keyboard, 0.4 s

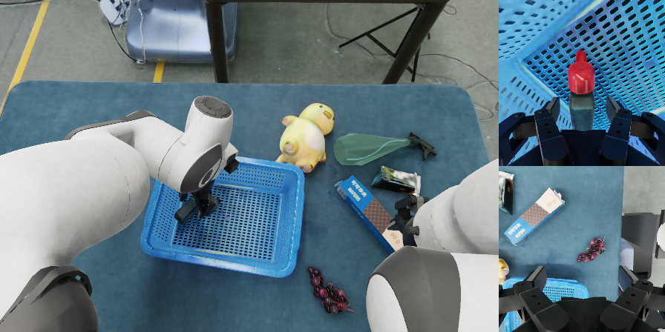R 227 551 85, -1 100 0, -6 0 -100, 85. L -151 819 254, -25 93 -27, 73 0 -69, 56. Camera 858, -1 92 40, 100 1 0

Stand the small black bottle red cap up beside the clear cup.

-
